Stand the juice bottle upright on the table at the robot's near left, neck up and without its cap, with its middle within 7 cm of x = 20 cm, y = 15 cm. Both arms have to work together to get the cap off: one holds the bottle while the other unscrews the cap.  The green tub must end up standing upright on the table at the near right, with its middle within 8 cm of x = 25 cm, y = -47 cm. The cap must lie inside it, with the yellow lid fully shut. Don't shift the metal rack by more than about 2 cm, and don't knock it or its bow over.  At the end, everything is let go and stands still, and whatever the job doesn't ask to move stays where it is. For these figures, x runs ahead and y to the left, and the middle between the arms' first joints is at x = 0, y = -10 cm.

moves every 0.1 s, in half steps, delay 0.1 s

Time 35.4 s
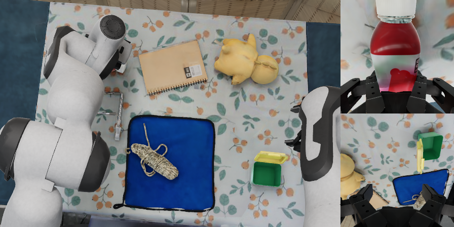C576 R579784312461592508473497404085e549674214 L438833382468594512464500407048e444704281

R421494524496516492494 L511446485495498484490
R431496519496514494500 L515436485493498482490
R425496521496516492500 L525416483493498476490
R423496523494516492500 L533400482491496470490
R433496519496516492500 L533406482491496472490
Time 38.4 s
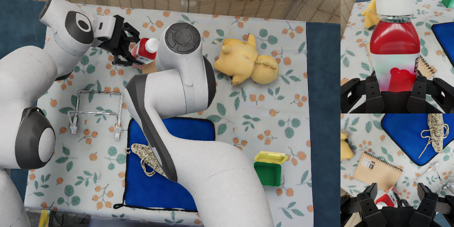C576 R498772343493599508424499435070e533675227 L482816374577562486479504402048e416705289

R432508541486514493500 L496472404489500468490
R436508541488514493500 L498470404489500468490
R453512532488510493500 L499472424491500478490
R459512530488510495500 L499474434491500482490
R465512526488508495500 L501474440491500484490
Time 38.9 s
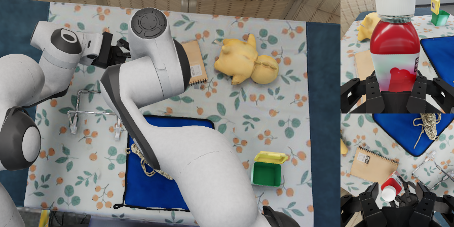C576 R487771347496600506419500441066e529678235 L481816363587547485481503402048e410703288

R469512523490508494500 L503472442491500484490
R469512521490506494500 L502474446491500486490
R473512519490506496500 L500476450493502488490
R477512517490504496500 L500476454493502488490
R479512517490504496500 L500476456493502488490
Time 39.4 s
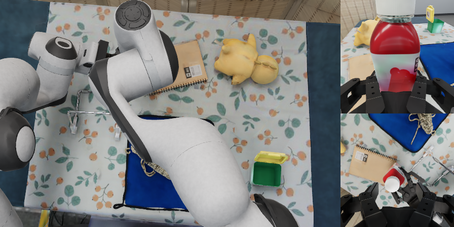C576 R482771350498600504417501445066e527680239 L481815358590540484482502402048e408703287

R481514515490504496500 L500476458494500490490
R481514515490504496500 L500476458494500490490
R484514511490502496500 L500478464494502492490
R490514508492500496500 L503478468494502494490
R494514508492500496500 L503478474494502496490
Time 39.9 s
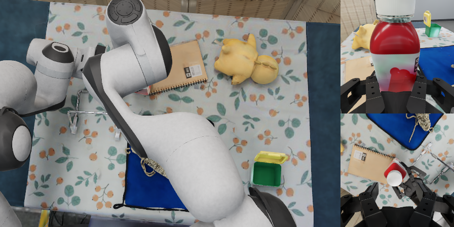C576 R479770351499600504416501446066e526681241 L480815355592535484482502402048e407703287

R496514506492500498500 L503478476
R498514504492500498500 L503478476
R498514504492500498500 L503478476
R496514506492500498500 L501482480
R496510506 L499486486
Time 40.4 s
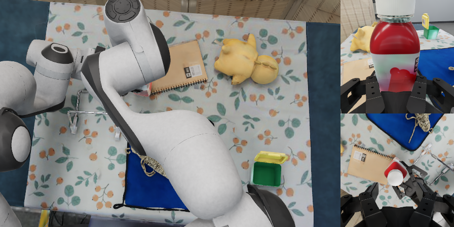C576 R479771352500600501416501446066e526682243 L481813353593534483482501402048e407702286

R498506506 L500492492
L500496498
hold
R504496498
R502496496 L500504504
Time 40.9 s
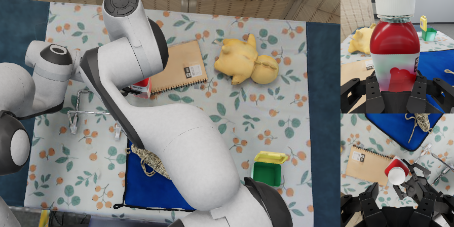C576 R479773353500600499416500446066e525683245 L481812351592534483482500402048e407700285

R502498494 L500504504
R502498494 L500504504
R502498494 L500504504
R502498494 L500504504
R504498494 L500504504
R504498494 L500504504
R504524496500500496500 L500504504
R504550496500500494500 L500504504
R504568498500500492500 L500504504
R498578502 L500504504
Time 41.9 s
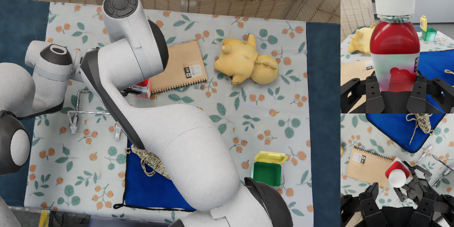C576 R480776351503600498416501446066e525683246 L481812351592534483482499402048e407700285

R492562510 L500502504
R491554514
R489544515
R489532515
R491522514
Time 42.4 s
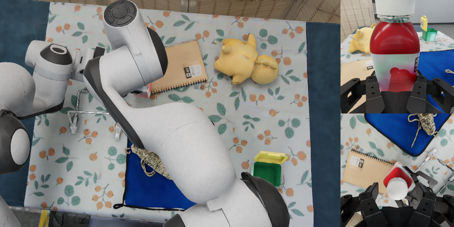C576 R480784351504600497416502446066e524685247 L481812352593534483482499402048e407701285

R491516514
R491514514
R491514514506502502460
R491514514504502502460
R492514510504500500460
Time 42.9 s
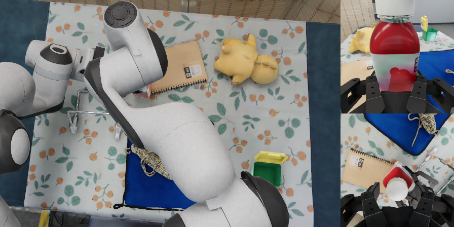C576 R480785351504600499416503446053e524685248 L481812352593534483482500402048e407701285

R494510508502500500460
R498506506502500500460
R496504502500500500463
R496502502500500500463
R496502502500500500463
